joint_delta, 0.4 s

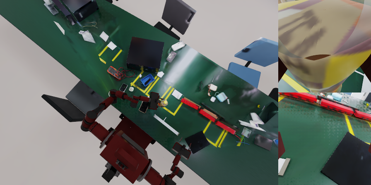R joints 79 -64 -75 -136 21 58 -6, 389 -430 132, 93 -2 -36, 9 -96 28, 92. L joints -127 -84 150 -115 -22 58 -18, 537 -8 254, 45 -80 -39, -87 -49 0, 66. Camera 288 94 1472, 15 12 -98, 62 -79 0

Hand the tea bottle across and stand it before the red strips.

L499492514505475467517460
